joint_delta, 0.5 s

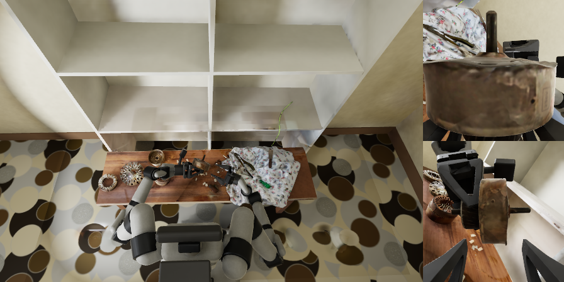R joints 25 41 1 -117 10 -38 -47, 391 -99 180, 43 90 6, 76 -40 52, 54. L joints 1 33 -14 -119 54 55 -42, 401 -19 171, 8 -98 -18, -62 -19 76, 51. Camera -121 -45 1342, 51 -3 -86, -4 -100 1

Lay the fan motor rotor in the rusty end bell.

R484474478511477499505501 L500500500500500500500459
